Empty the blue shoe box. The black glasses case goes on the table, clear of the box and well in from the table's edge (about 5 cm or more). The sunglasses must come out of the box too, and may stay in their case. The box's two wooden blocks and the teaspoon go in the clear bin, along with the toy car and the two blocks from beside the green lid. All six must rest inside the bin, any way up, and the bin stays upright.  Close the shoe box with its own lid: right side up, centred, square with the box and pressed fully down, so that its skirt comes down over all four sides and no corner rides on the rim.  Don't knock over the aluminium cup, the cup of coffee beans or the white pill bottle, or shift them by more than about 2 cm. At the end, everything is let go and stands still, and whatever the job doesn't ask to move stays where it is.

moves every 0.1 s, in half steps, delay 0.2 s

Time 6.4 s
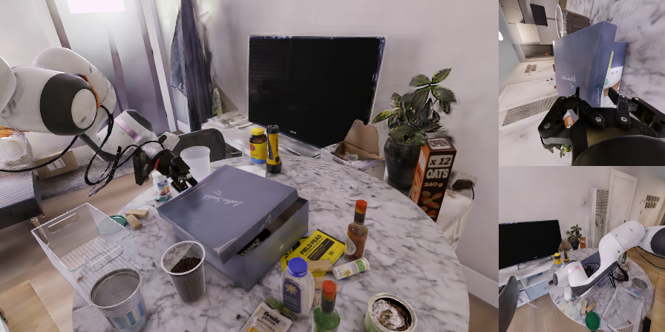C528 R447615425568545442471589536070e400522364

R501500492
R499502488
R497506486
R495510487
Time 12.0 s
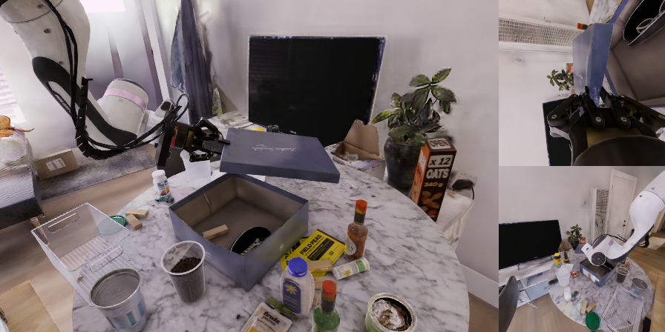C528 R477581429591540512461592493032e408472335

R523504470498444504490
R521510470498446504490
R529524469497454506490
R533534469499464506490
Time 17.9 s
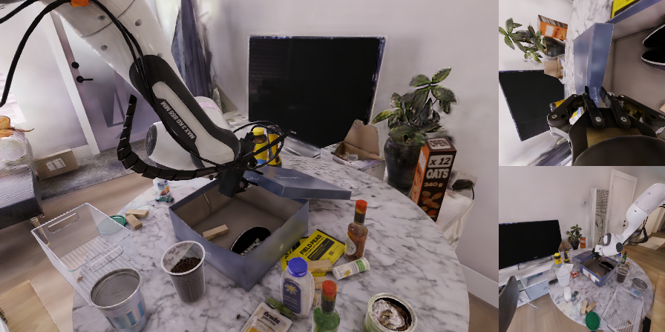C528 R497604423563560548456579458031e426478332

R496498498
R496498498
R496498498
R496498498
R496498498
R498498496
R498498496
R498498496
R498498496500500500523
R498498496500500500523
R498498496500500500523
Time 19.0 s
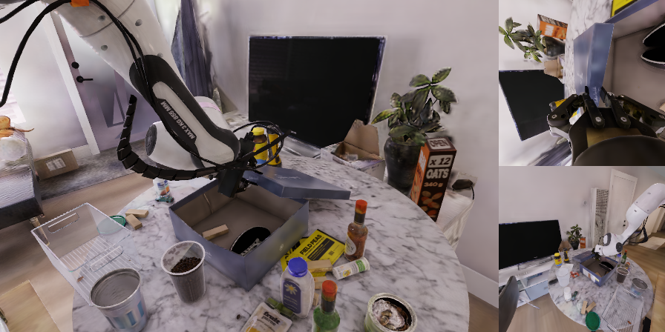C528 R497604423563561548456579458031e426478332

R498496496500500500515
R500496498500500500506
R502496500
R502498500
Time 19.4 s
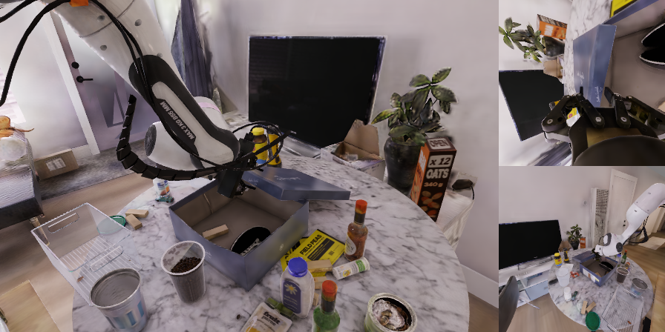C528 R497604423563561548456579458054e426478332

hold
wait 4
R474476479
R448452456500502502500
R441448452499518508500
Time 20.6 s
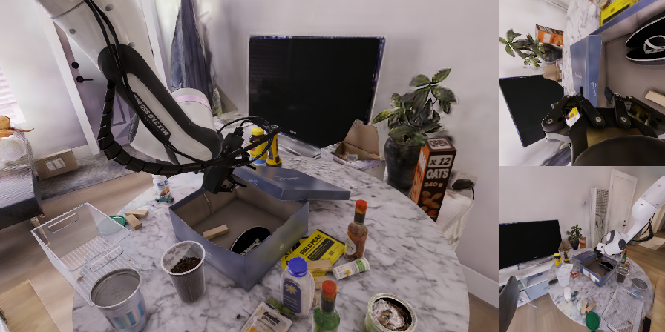C528 R489598417564566540445575463054e420470326

R468482464494544521505
R472484465494546519506
R474484465492548517500
R469486469490546519510
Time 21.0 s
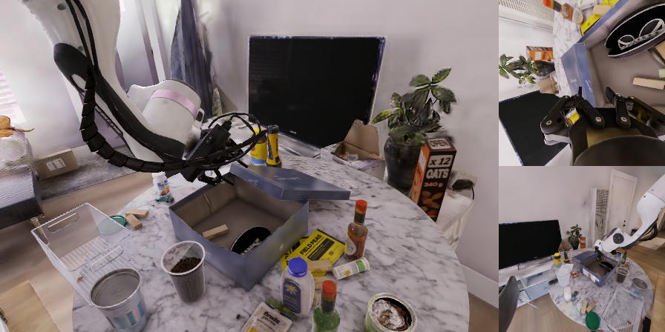C528 R484595414562574526430567475060e416467324

R463490472490546519509
R462492476491538527506
R464496478494534534500
R468498479498528538500
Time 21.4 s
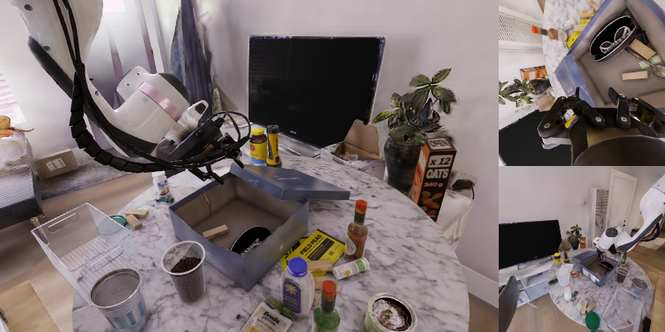C528 R479593410555583508417556493070e414465321

R472498479500528540500
R470500481500526542500
R466502482499526544500
R463504488498522542500
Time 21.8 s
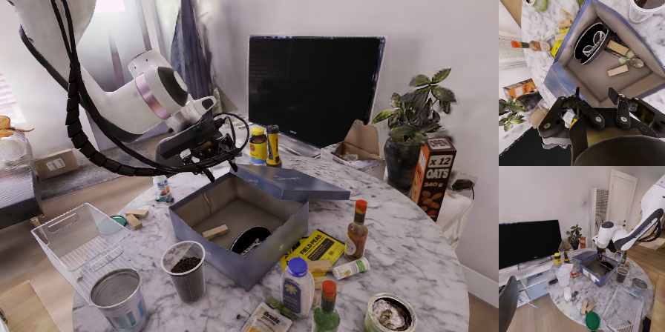C528 R474593409539592503408539505070e413464320

R467504492498520538500
R470504497497518532500
R480502500496512522500
R482504502496510522500
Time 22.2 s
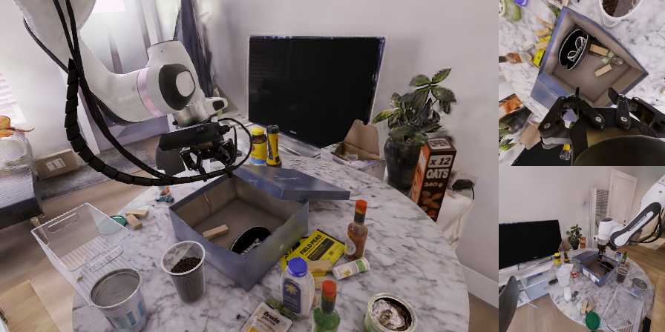C528 R470594406519598501403519517070e415463318

R480506502497512524500
R477506504499514528500
R481506504497512526500
R487506507496508518500
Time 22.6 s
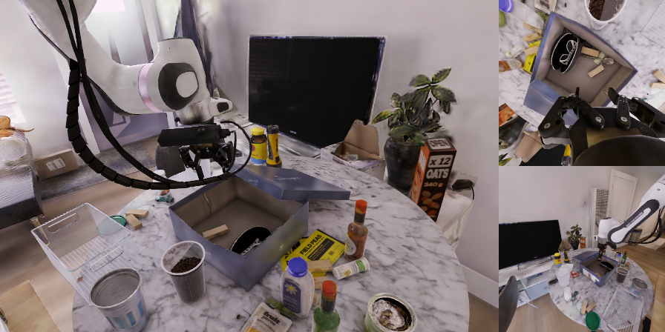C528 R467594406509600501403509523070e416463317

R491508507497504512500
R493510509495502508500
R493510509495502508500
R495510510495500508500
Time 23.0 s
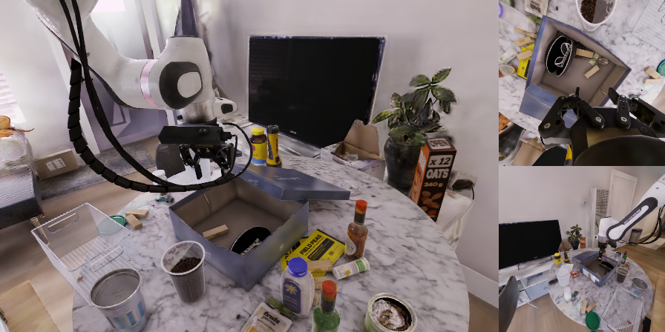C528 R466593405503600502404502526070e416463316

R495510510495502506500
R497508510497500506500
R499508508
R502504504
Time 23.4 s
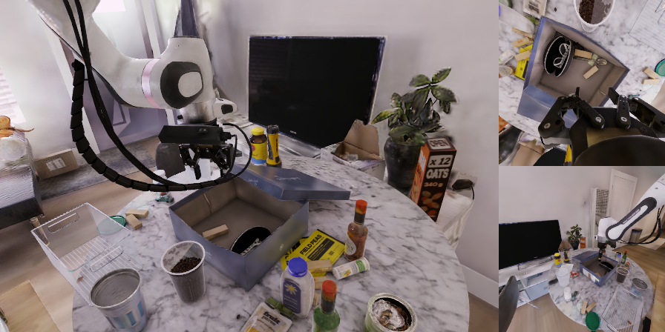C528 R465594406501600501404501526070e417464317

hold
hold
hold
R498498498
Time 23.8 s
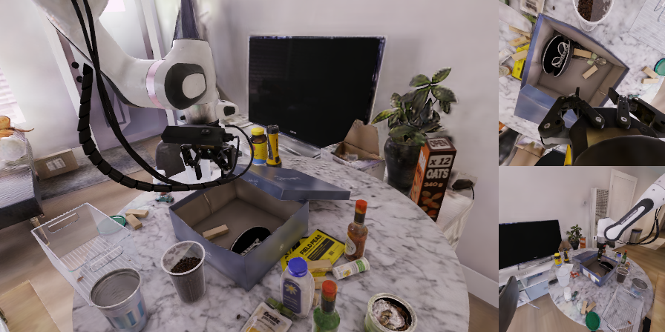C528 R465595407499600500404499527070e418465318

R498498498
R498498496
R498498496
R498498496
R498498496
R502510500498514502500
R508524505496530504500
R511536509492542503500
R514546516491550505500
R516552520489552505486
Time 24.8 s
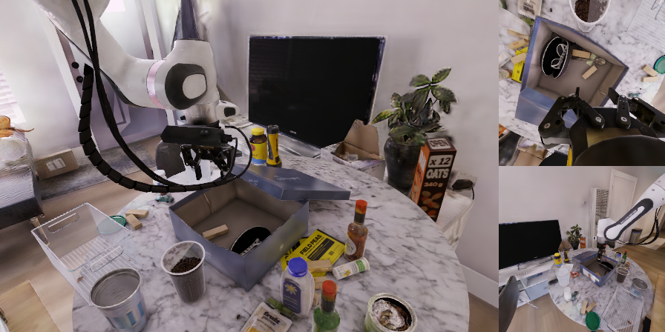C528 R465595406498600499405498532070e419465319

R514552522489554505486
R510552521489554505489
R508550521489554505500
R504548517489554505500
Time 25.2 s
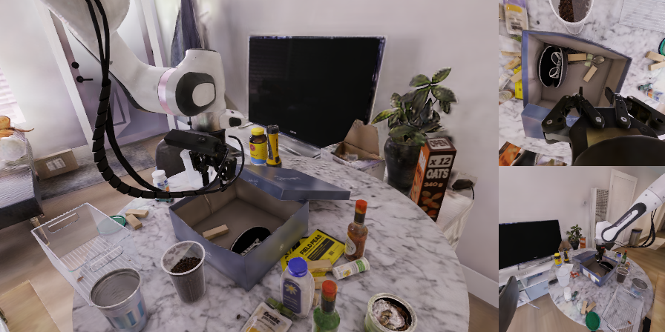C528 R466601407494600496416497553056e422469322

R503546512490554503500
R501548510488554503500
R499550508488554503500
R497558506488550503500
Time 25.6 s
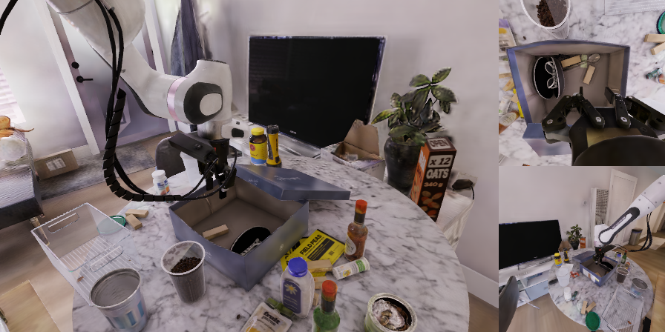C528 R466608408488599495434496575055e425473327

R498564504488548503500
R498568504490534501500
R500566504494522499500
R501560506496514496500
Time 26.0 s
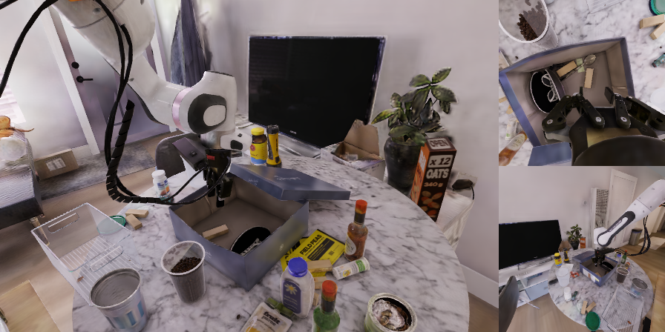C528 R465614407484598493449497586055e427476330

R503552508499510494500
R505544511499508494500
R505538511499506494500
R507534509499506494500
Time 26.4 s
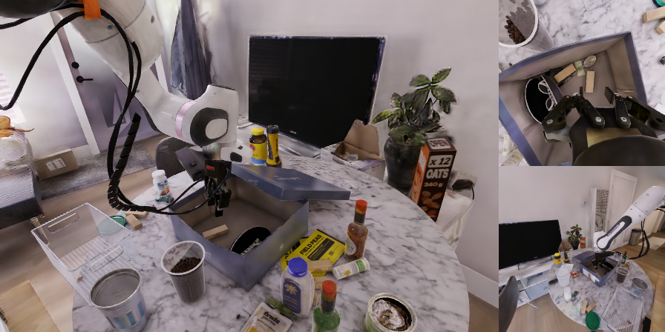C528 R463621407482598493453498588055e429480332

R507534509499506494500
R507534509499506494500
R507532509499506494500
R509526509499506492500
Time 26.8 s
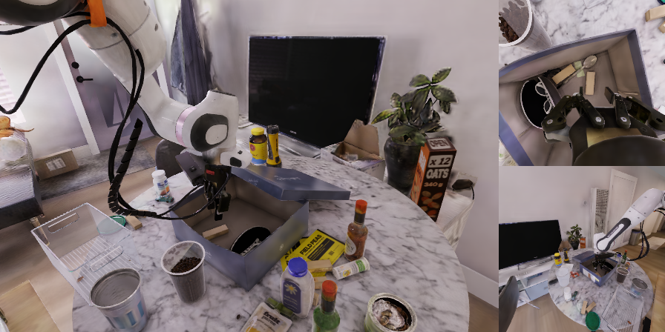C528 R463624407482598492453498589055e430481333

R509520509499506492500
R509516509499506492500
R509514509499506494500
R509514507499506494500
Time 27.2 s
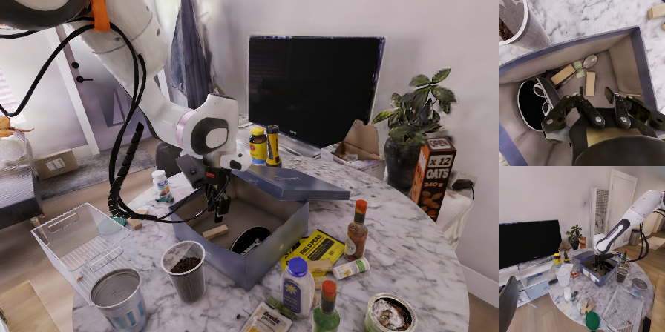C528 R462625407482598493454498589055e430482334

R507514507499506494500
R506512505
R504508502
R504502500
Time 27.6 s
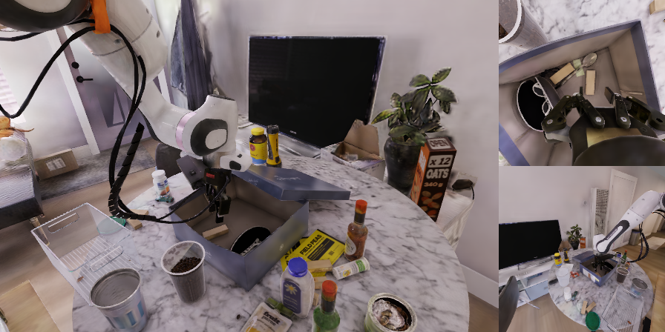C528 R463627408484598493456499590055e430483335

R504498498
R504498498
R502498496
hold
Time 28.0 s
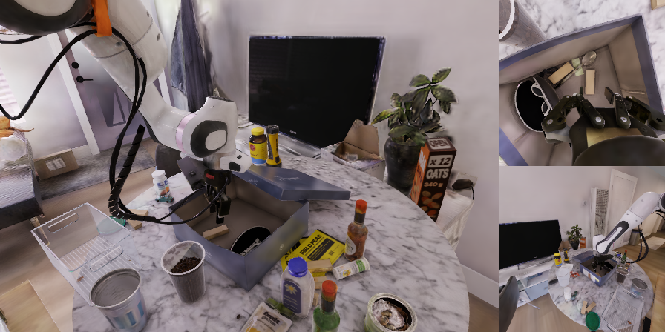C528 R464628408484599493457500590055e429484336

R500498496
hold
hold
hold
hold
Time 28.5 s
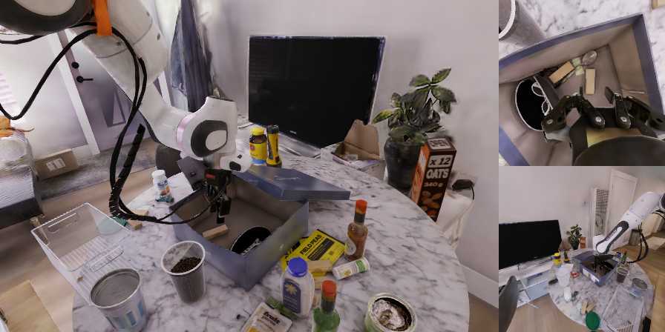C528 R464627408485599493456500590055e429484336

R494520495
R491538493
R489550493
R490548495
R492544497
R494536499
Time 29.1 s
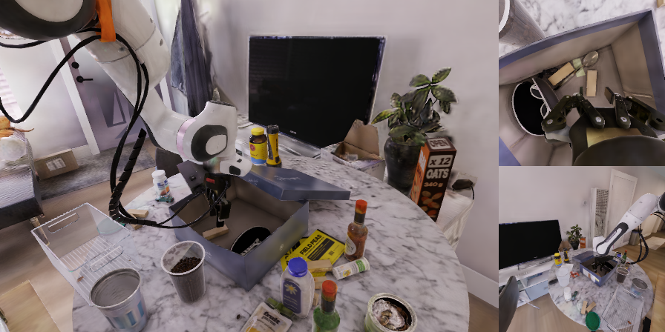C528 R463631407484598492456500590055e430485337

R494530501
R496524504
R496522504
R496522504
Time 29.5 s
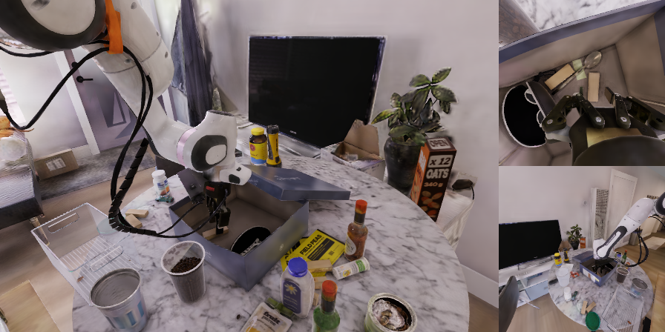C528 R462636406484598492456500590055e431488338

R496524504
R495524506
R495520506
R497514506
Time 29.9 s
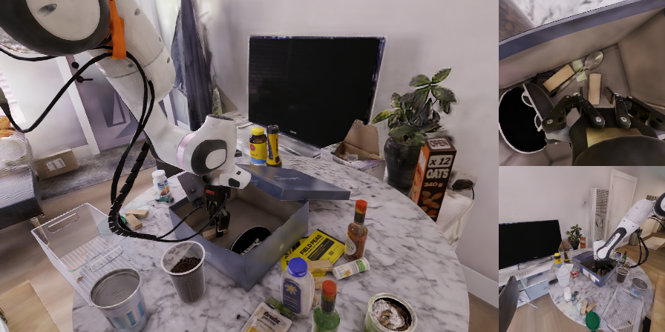C528 R462639406484598492456500590055e432490339

R499508508
R499504508
R499504508
R499504508
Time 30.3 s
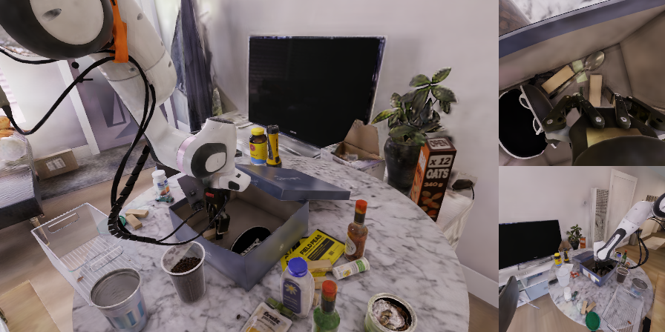C528 R462640405484598492456500590055e432490339

R499504506
R500504504
hold
hold
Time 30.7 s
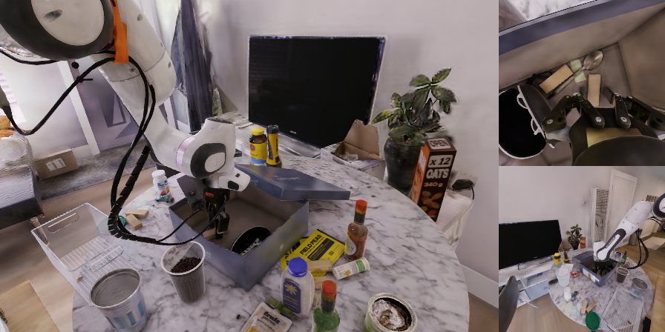C528 R461641406484598493456500590055e432491340

hold
hold
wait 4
R500498498500498500460
R500498498500498500460
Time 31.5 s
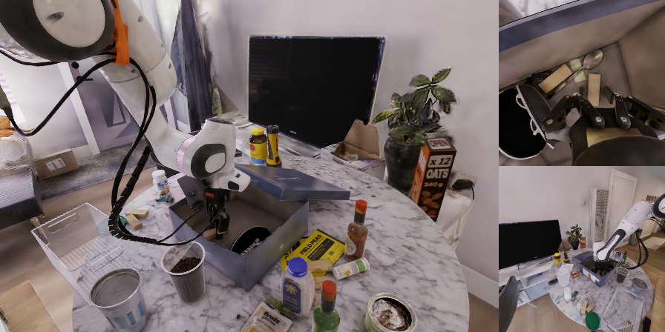C528 R462641407484599493456500590055e432491340

R500498498500498500460
R500498498500498500460
R500498498500498500467
R500498498500498500475
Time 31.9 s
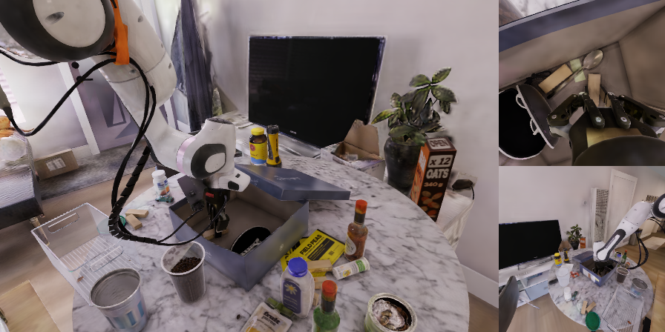C528 R462641407485599493456500590025e432491340

R500498498500498500475
R500498498500498500475
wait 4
R504460502
R509420507
R511382509
R511358507
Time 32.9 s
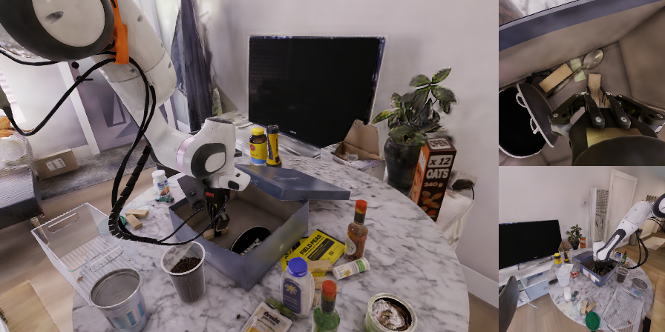C528 R462640407485599493456500590025e432490339

R510340501
R508334497
R478338484497504506490
R449346472499504506490
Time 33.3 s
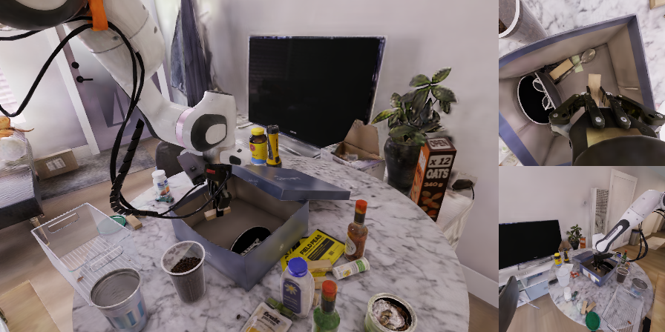C528 R465621410487599493455500589025e428481334

R415394465499506506490
R392438460499506506490
R378474459499508506490
R397492465499508506490
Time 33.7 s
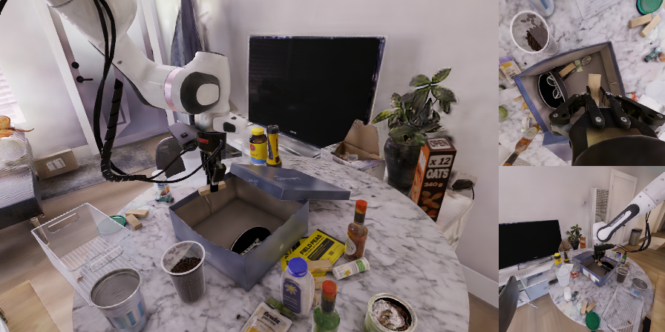C528 R462601409487599493454501589025e421471327

R401496469502508504490
R404494472502510502490
R396492473504510502490
R416490479504510502490
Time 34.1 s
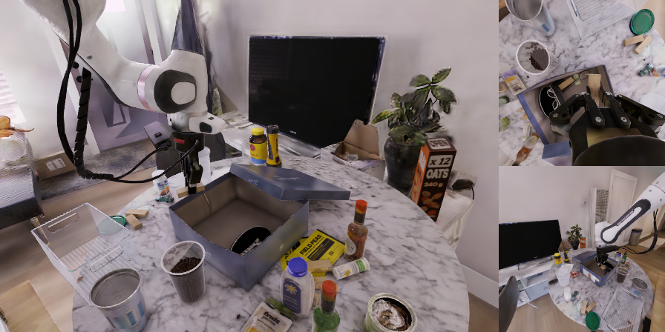C528 R448600404486599491454502589025e415466323

R412488479504510502490
R410488476504510502490
R400488473504510502490
R418488479504510500490
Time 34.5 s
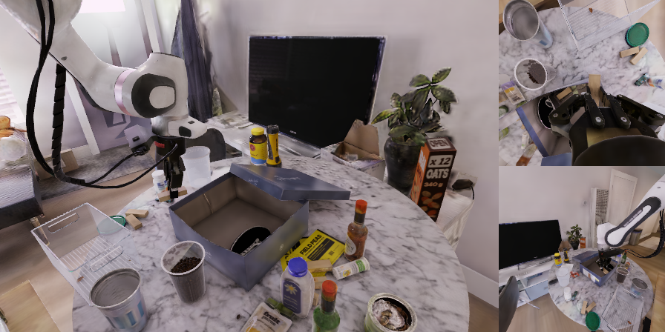C528 R436600401485598491454502589025e410463320

R416488477504510500490
R412486477504510500490
R400488473504510500490
R420488479502508500490
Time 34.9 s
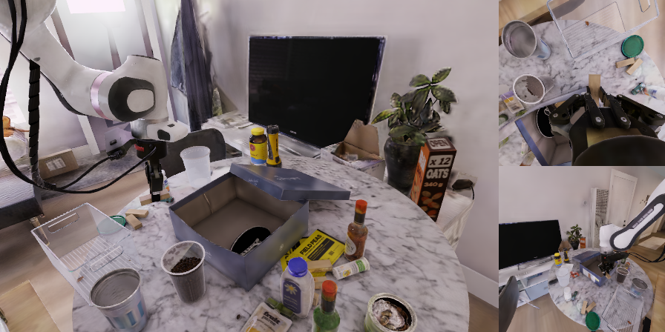C528 R425601399485598491455501589025e406460317

R416486477502508500490
R414486477504510500490
R404488476504510502490
R422488480504510500490
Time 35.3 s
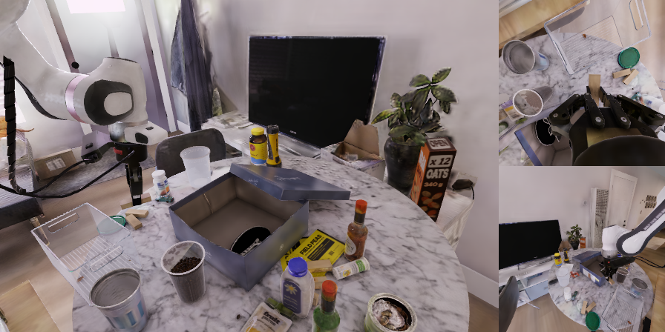C528 R412600395485598491455502589025e401458314

R420488478504510500490
R416488477504510500490
R404488474504510500490
R424488480502510500490
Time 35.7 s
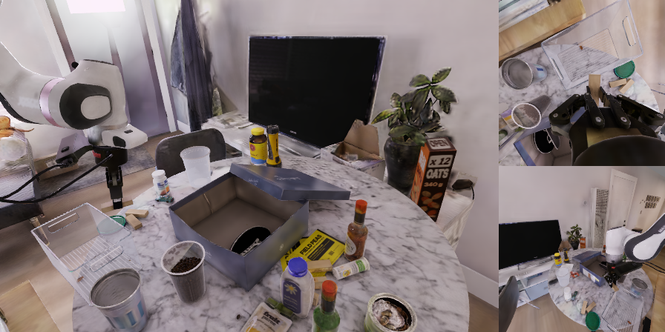C528 R400601393485598491456501590025e397457311

R420488478502510500490
R418488477502510500490
R408490476504510500490
R426490480504508500490
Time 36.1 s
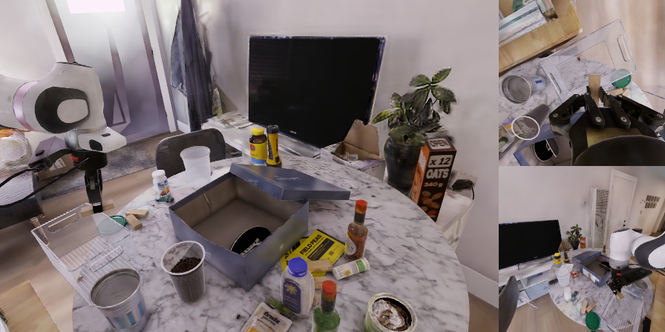C528 R390601390485598491456501590025e394456309

R428506480504508500490
R430520481504510500490
R422534480502510500490
R435558483502510502490
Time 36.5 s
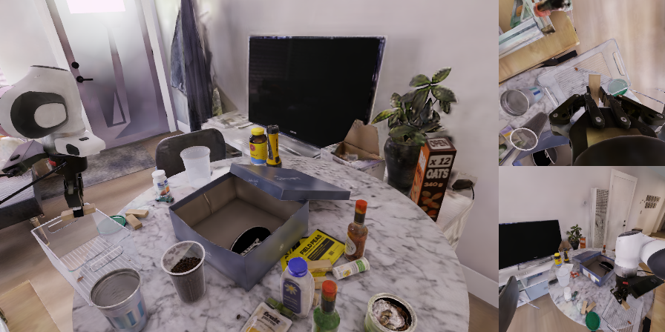C528 R378602387485599492456501590025e391455308

R455580491500510502490
R474596497500510502490
R486580503500508502490
R489584507498508502490
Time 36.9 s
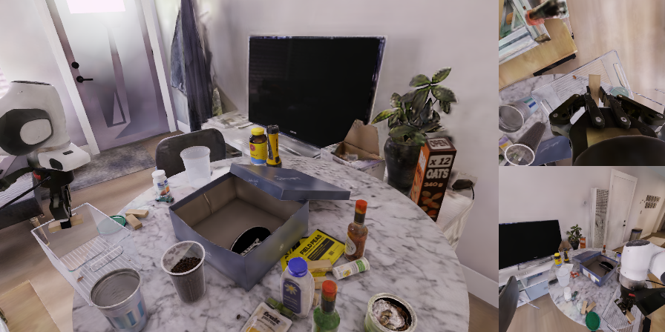C528 R371608384485599493457500590025e391457312

R491586509500508502490
R491578513500508502490
R489578513500506502490
R488574515500506502490
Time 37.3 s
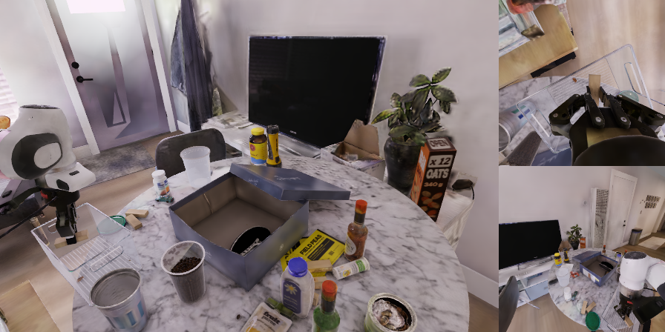C528 R371621383485599493458500591025e395462323

R488568517500506502490
R488560517500506502490
R490544517500506500490
R490536515500506500490
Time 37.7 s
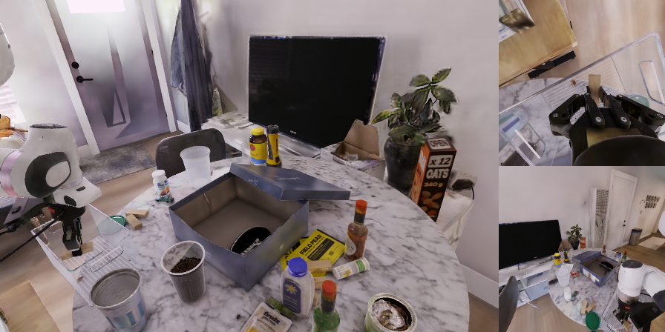C528 R371632383484599493458500591025e397469333

R490530515500506500490
R491526513500506500490
R491524513500506500490
R493524511500506500490
